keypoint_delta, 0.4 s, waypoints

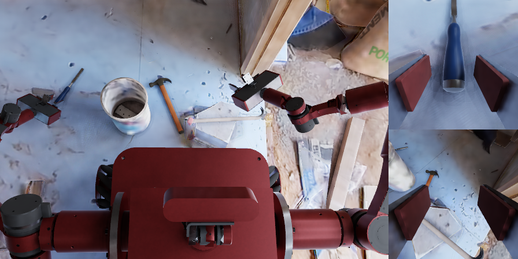R 227 1116 484, -44 71 55, 78 -1 62, 53. L -533 1442 518, 33 71 62, 88 1 -48, 47. Camera 1479, 6 96 26, 100 -6 0

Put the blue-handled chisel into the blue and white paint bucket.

R498500500497502496504502502 L503515501462500521539501479
